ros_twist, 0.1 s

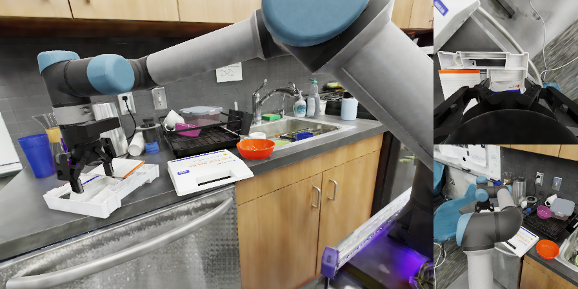R 509 609 65, 0 0 -100, -64 77 0, 85. Camera -72 584 287, 82 -49 -30, -53 -84 -9

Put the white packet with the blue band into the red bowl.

twist: {linear: {x: 0.000, y: 0.000, z: 0.000}, angular: {x: 0.00, y: 0.00, z: 0.00}}
gripper: {position: 0.085}
